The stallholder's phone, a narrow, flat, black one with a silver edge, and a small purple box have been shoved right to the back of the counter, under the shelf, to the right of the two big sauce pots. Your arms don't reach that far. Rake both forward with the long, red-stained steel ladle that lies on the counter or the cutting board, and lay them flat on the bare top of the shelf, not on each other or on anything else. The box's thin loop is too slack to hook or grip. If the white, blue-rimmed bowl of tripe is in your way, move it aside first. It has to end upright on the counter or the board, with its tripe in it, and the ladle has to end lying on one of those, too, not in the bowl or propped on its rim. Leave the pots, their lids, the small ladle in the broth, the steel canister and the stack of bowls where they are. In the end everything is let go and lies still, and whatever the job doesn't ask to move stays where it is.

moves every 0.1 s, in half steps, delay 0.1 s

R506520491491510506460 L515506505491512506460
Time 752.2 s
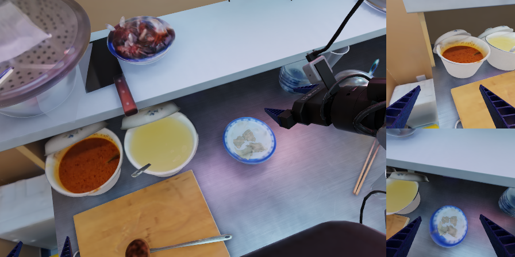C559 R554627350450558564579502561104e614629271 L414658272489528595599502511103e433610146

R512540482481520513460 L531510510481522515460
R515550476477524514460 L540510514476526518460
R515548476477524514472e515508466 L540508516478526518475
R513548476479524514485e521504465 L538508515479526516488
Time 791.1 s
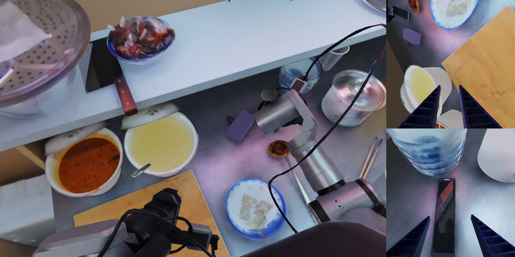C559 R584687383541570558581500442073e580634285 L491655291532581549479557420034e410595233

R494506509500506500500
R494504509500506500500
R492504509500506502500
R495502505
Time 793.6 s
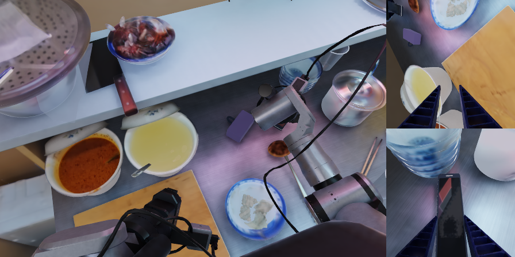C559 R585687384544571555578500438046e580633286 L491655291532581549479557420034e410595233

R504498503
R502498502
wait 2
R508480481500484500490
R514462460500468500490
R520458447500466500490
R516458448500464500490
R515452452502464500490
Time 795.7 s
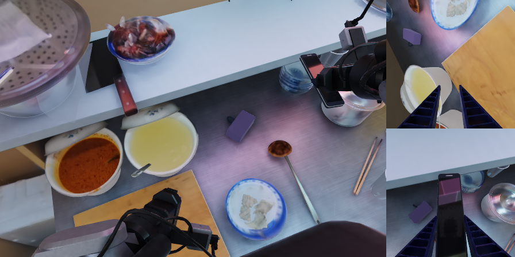C559 R582623367487571570598499518046e619611281 L491655291532581549479557420034e410595233

R462488558500500502490e487450534
R465510556496504499490
R475504534
R473504534
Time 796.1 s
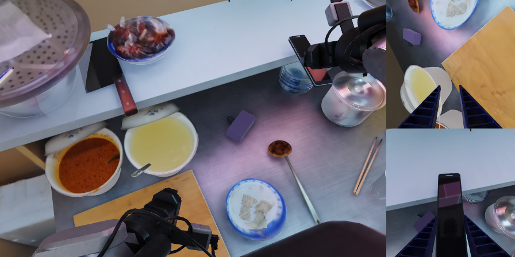C559 R575618378487570570598499519046e615601290 L491655291532581549479557420034e410595233

R468508551500504500490e465482532
R460508560500504502490e454480536
R477506534
R477506536498502502490
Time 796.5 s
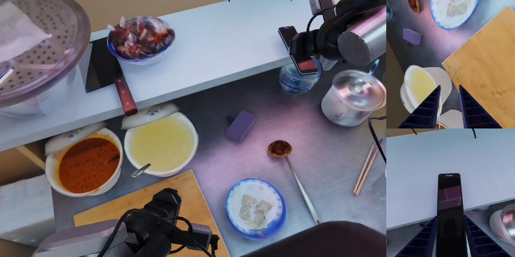C559 R569619388488570570599500517046e608599296 L491655291532581549479557420034e410595233

R468506553498504500490
R458506559498504500490
R473504534
R475506534498502502490
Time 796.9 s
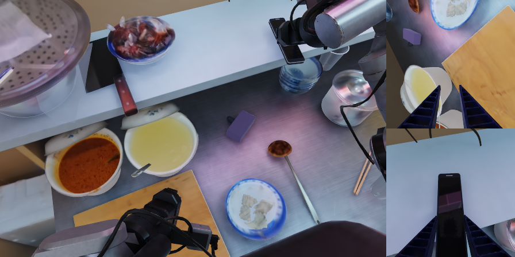C559 R563620398490570570599499514046e597596301 L491655291532581549479557420034e410595233

R470508549500504502490
R464506550
R475506536498504500490
R481512525
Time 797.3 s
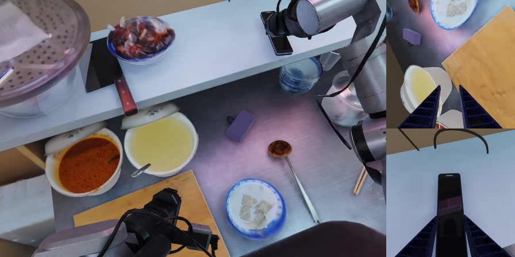C559 R558620407492570571599500512046e588593305 L491655291532581549479557420034e410595233

R482520519
R487522516
R489516514
R490512510
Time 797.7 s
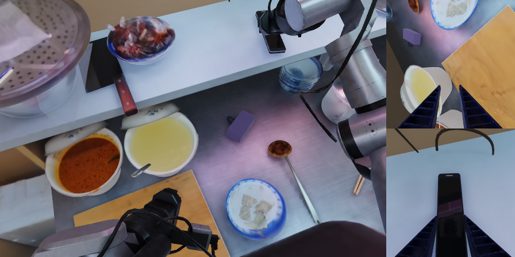C559 R556623412493570571599500511046e581591306 L491655291532581549479557420034e410595233

R491512506
R491510506498502502490
R491508506
R491508506
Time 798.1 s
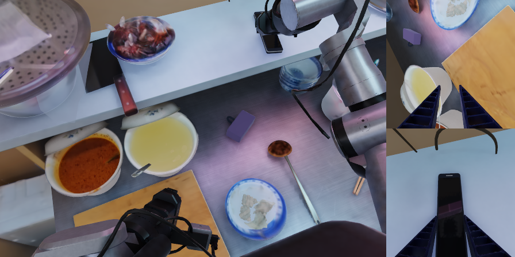C559 R555625414493571570600500510046e578589307 L491655291532581549479557420034e410595233

R493510505
R493508503
R494504499500500500528
R494504497500500500528
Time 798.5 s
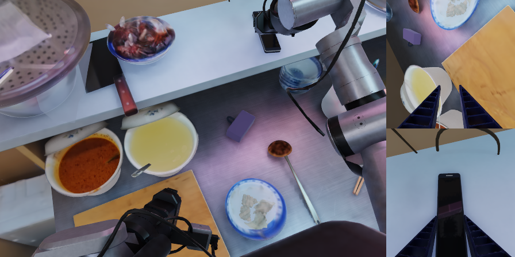C559 R554626415493570571600500509048e576588307 L491655291532581549479557420034e410595233

R496506497498498500523
R498508498498500500505
R496506497
R496504497
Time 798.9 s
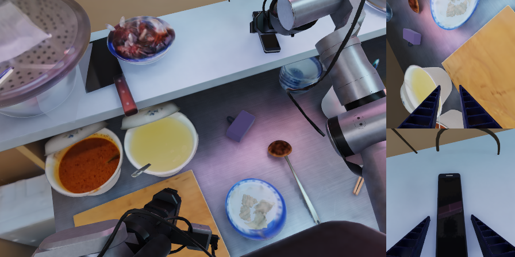C559 R554626415493570571600500509073e576589307 L491655291532581549479557420034e410595233

R500506498
hold
hold
hold
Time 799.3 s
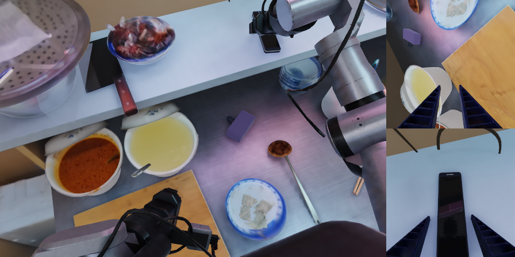C559 R554627415493571571600500509073e577589307 L491655291532581549479557420034e410595233

hold
R504468470
R512436439500504500500
R513450433502504498500
R505486432502504498500
R508504428500506500500
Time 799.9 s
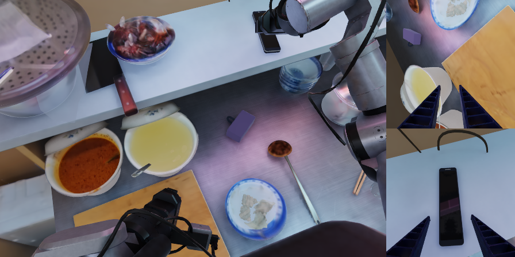C559 R555619403496571570600500506073e586592305 L491655291532581549479557420034e410595233

R505498452
R505496454502504500500
R508500438500506500500
R509500430500506498500
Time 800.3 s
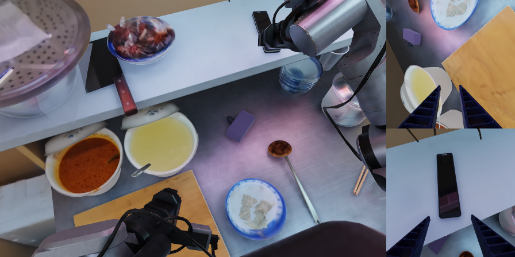C559 R557619391498571570600501502073e594597302 L491655291532581549479557420034e410595233

R507498452
R505498454502504500500e537488487
R510500439500506500500e548480483
R511502431501504496500
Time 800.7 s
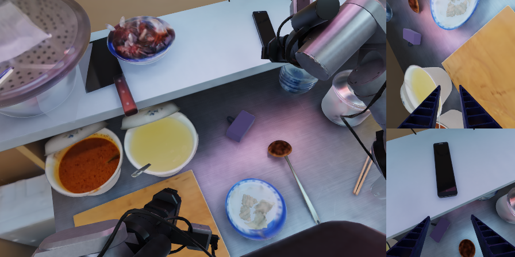C559 R558619379501571571600501498073e601598300 L491655291532581549479557420034e410595233

R507502452
R502516456500506500500
R502530447500510500500e529486487
R499538441500508500500e531480486
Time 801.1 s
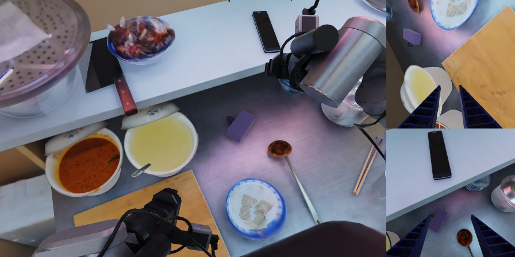C559 R559621367504571570600501493073e606598297 L491655291532581549479557420034e410595233

R503524464
R497538483500504498508
R494558491500510498508e500504500
R488576486498508498500e498504500
